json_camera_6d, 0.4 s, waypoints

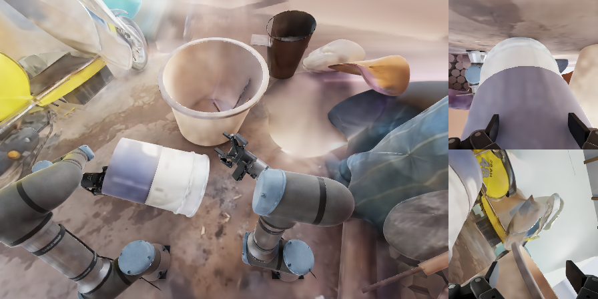R -21 -36 828, -79 -60 17, 41 -70 -58, 87. L -503 148 982, 100 -2 6, -5 -81 59, 88. Camera 1058, -2 -56 -83
{"right": {"position": [-0.021, -0.036, 0.828], "rotation": [-0.464, 0.388, -0.796, 0.409, -0.704, -0.581], "gripper": 0.087}, "left": {"position": [-0.503, 0.148, 0.982], "rotation": [-0.039, 0.592, 0.805, -0.049, -0.806, 0.590], "gripper": 0.088}}

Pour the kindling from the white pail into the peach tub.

{"right": {"position": [-0.053, -0.052, 0.806], "rotation": [-0.488, 0.075, -0.870, 0.355, -0.893, -0.276], "gripper": 0.087}, "left": {"position": [-0.480, 0.130, 0.952], "rotation": [-0.062, 0.588, 0.807, -0.049, -0.809, 0.586], "gripper": 0.088}}
